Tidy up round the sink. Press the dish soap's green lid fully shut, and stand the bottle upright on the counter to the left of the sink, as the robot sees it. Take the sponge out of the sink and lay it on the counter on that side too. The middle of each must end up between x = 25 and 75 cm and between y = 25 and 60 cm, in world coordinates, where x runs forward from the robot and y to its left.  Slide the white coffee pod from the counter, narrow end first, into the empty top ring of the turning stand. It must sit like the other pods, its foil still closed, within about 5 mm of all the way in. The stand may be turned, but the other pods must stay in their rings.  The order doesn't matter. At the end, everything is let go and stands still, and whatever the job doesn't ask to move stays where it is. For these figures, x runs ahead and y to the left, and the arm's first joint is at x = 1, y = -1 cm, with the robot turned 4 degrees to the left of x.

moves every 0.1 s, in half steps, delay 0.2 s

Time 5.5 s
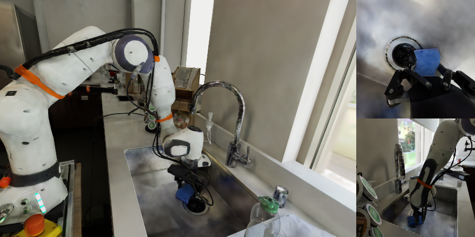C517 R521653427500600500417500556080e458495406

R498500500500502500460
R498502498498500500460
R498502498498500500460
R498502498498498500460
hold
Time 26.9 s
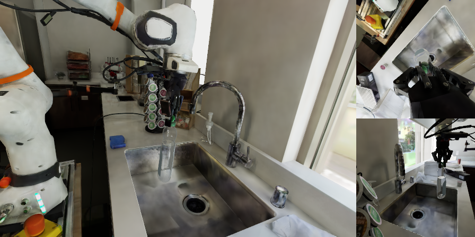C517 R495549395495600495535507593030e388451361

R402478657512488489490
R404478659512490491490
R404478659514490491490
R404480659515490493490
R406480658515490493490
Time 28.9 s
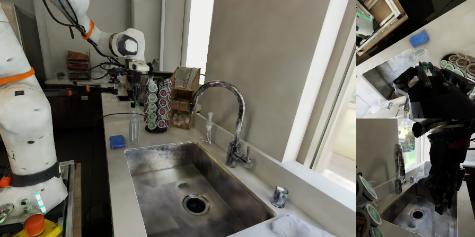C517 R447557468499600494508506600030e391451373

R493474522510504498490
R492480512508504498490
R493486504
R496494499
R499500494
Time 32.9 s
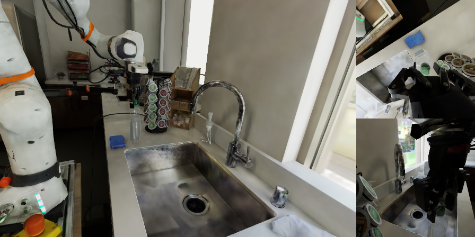C517 R446559472499600500510500599062e391451373

R501496496
R501496496
R501496496
R499498496
R500482498
R498468498
R498444502
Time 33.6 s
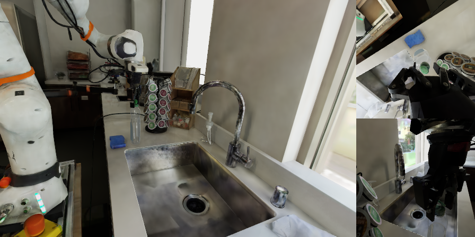C517 R446558472500600501510499599062e391451373

R497426503
R494430501
R494444499
R495468497495500505500
R495486495495500505500
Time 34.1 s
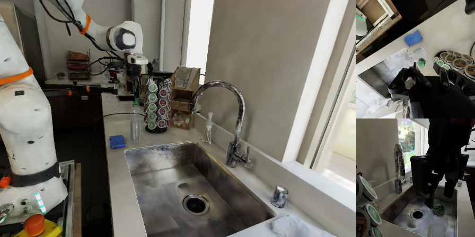C517 R447548474502600502510498599062e388451371

R495496495495500507500
R495500495495500507500
R495500497495500505500
R495500497497500505500
hold
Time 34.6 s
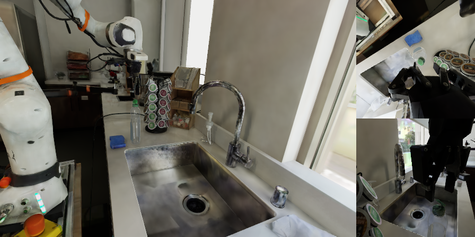C517 R446545473502600501510499599062e388451370

hold
hold
R499502504
R499502504
R499502504
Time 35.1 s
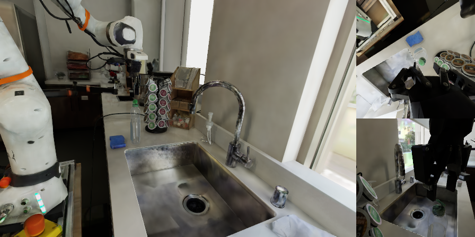C517 R446545473501600500510500599062e388451370

hold
hold
R496500501
R496500501
R496500501
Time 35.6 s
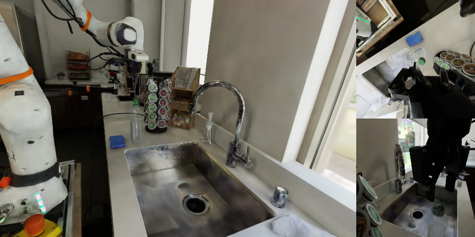C517 R446545473500600500510500599062e389451371

R496500501
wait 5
R505500497500498500460
R509500496500498500460
R509500496500498500460
R507500496500498500460
R504510499500498500461
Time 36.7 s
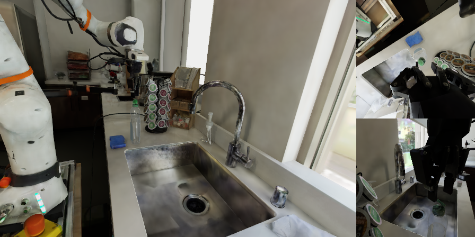C517 R447545473500600500510500599043e389451371

R502520500500498500472
R502530502500498500482
R503536503500498500492
R503540505
R504540507
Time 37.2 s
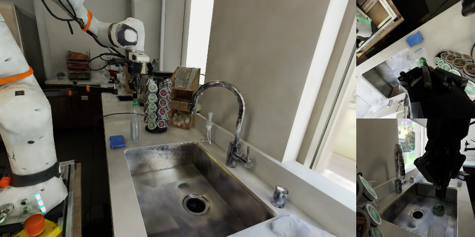C517 R447547472499600499510501599000e389451371

R503540505
R500540502
R500536500
R498532498
R500526500
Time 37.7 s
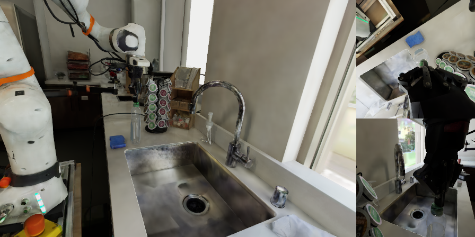C517 R447552472498600499510501599000e391451372

R500522500
R500522500
R498522498
R498522498
R498522498
R498522498
R498522498
R498522498
R498522498
R498508498
R498492498
R499450506502488498500
R501408514502478498500
R507374529502456498540
R509358541502438498540
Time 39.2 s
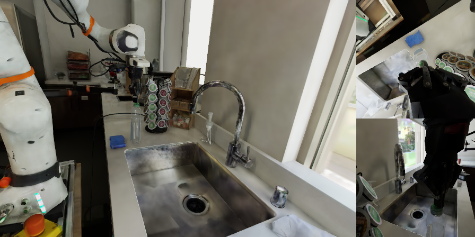C517 R447551473499600500508500600000e391451372

R513360550500426498540
R519368555497420497540
R530386569495416497540
R543400583495414497540
R558424602495414497540
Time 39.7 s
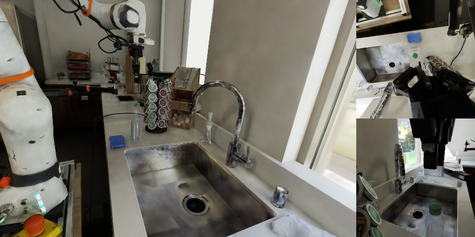C517 R447525481499600502468497595036e392451373

R569440616493414497537
R581468632493418497527
R590486644493422497517
R589500642495432497508
R585508635496440499500
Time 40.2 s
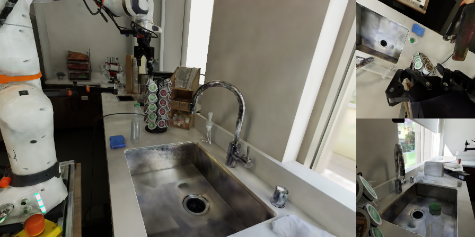C517 R454511497499600502423498564084e405454387

R573508615496452499500
R563504597498460498500
R548506569500474498500
R535508546500484498500
R526504525499492496500
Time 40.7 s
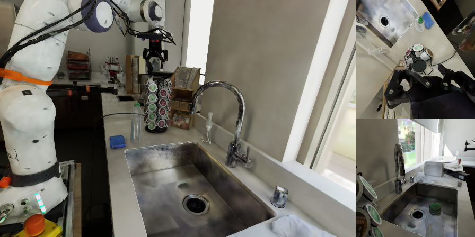C517 R465513517498600500406498534088e421466408

R520498514499496494500
R516494507501498494500
R515494505501500494500
R517496502
R516496500
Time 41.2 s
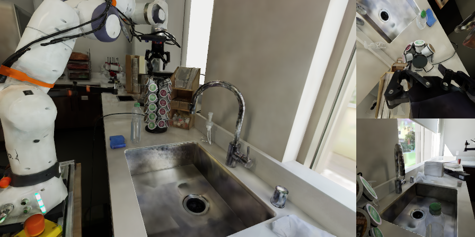C517 R467514521497600500404497529088e424470413

R513498501
R509500502
R507502503
R504502501
hold
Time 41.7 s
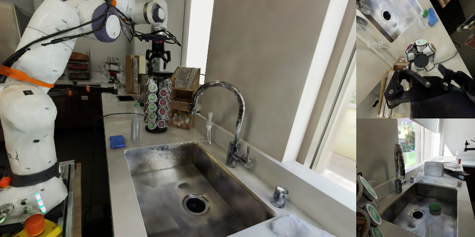C517 R468513521500600500404500529088e424471414

hold
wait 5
R502522502500498500500
R504542501500496500500
R507554503500494500500
R506552501500492500500
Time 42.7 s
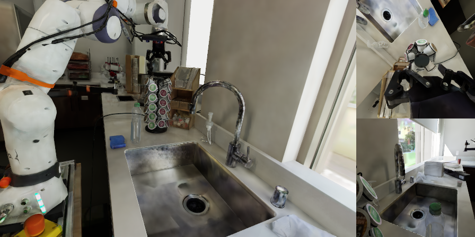C517 R469514522500600500404500529088e424471414

R504546499500494500500
R503538497
R501532496
R501528496
R499526494
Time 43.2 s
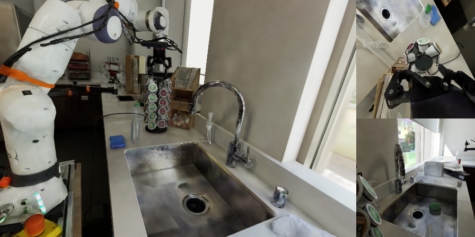C517 R470522522499600499404500528088e425471414

R499524494
R498522492
R498520490
R498512490
R498506490
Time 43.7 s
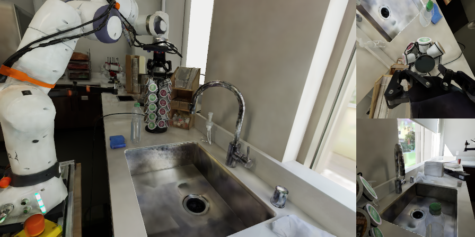C517 R470527523499600499404500528088e425471413

R498502490
R498500490
R498500490502496500460
R497500488502496500460
R497500488502496500460
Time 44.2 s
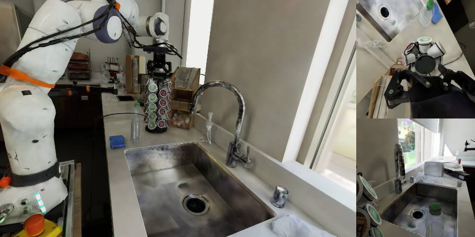C517 R470528523499600499404500527086e425471413

R495500489500498500460
R498502490500498500460
R500502490498500500460
R500502492498500502460
R497502495
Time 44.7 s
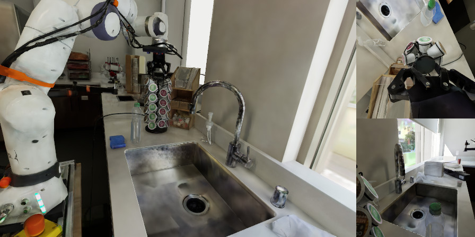C517 R470528522500600500403500526066e424469412

hold
hold
hold
hold
hold
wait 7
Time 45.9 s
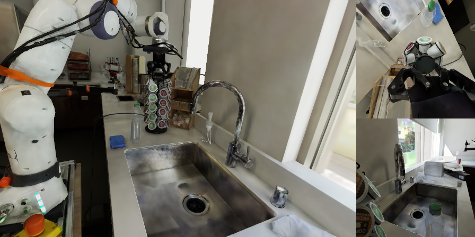C517 R470528521500600500403500526066e424469411

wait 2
R499502504500506500490
R499502504500512500490
R499502504500528500490
R498502502500542500490
R498502502500546500490
R499502504500544500490
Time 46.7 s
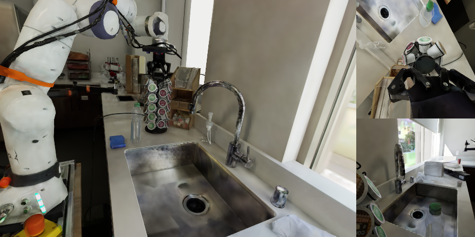C517 R470528521500600500405500531066e424469411

R499502504500536500490
R499502504500528500490
R499502504500518500490
R499502504500512500490
R499502504500510500490
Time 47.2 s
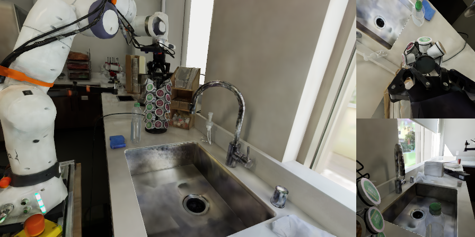C517 R470528521500600500413500550066e423469411

R499502504500508500490
R499502504500508500490
R499502504500506500490
R499502504
R499502504
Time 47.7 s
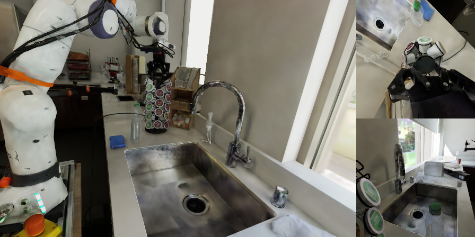C517 R470528521500600500415500552066e423469411

R499502504500504500518
R499502504500504500518
R499502504500504500518
R504500507502504498511
R506496509
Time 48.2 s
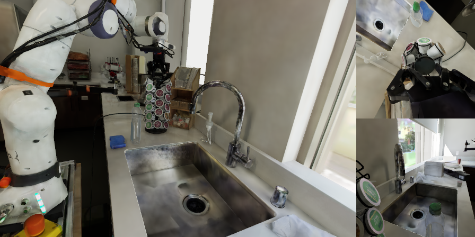C517 R469528521499600499415499552077e423469411

R506496509
R506496509
R506496509
R506496509
R506496507
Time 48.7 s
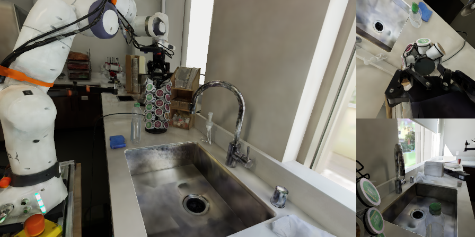C517 R469528521498600499416499554083e423469411

R505498505
R505498503
R504498501
hold
hold
